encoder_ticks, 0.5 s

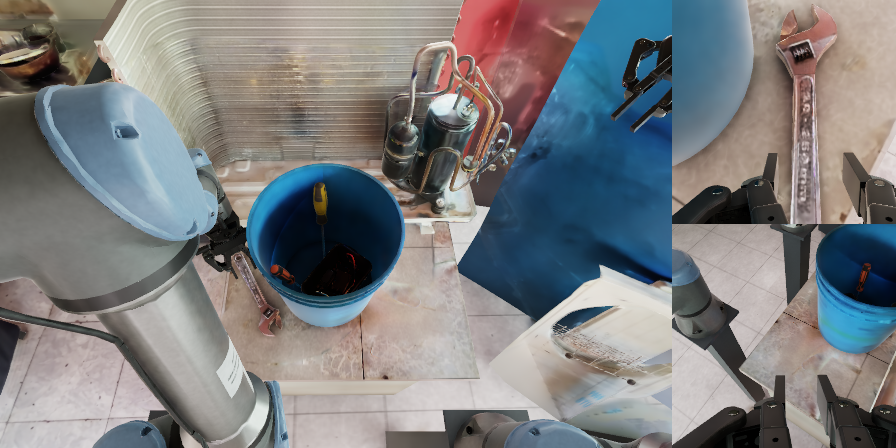R joints -104 -107 -59 -139 115 -146, 430 -406 536, -40 54 -74, 83 56 -4, 24. L joints -73 -113 -124 -57 84 165, 396 237 69, -35 -21 -91, -53 84 1, 45. Camera 46 20 875, 51 -2 -86, 0 -100 2
868,832,1375,461,3362,382,24,1222,761,635,1405,3006,3928,45

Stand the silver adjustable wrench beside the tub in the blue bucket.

868,832,1375,461,3362,382,24,1221,729,623,1444,3003,3939,45
